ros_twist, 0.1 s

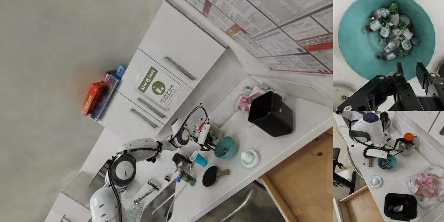R 701 28 116, 12 7 -99, -95 30 -9, 26. Camera 108 -664 597, 66 75 -7, 40 -43 -81

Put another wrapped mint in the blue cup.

twist: {linear: {x: 0.002, y: -0.091, z: -0.032}, angular: {x: -0.11, y: 0.19, z: -0.12}}
gripper: {position: 0.027}
